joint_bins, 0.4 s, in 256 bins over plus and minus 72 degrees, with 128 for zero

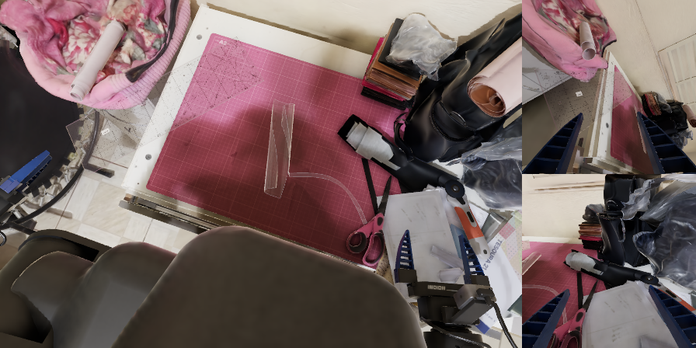R joints 57 -17 -23 -135 60 -35 3, 247 -319 120, 94 24 -24, 24 -97 -2, 102. L joints 43 21 57 -92 -50 -79 -57, 150 485 109, 94 -27 -23, 6 -51 86, 69. Camera 133 1 760, 20 7 -98, 32 -95 0

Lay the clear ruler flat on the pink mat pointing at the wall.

128 128 128 128 128 128 128 255 125 131 113 168 149 123 120 132
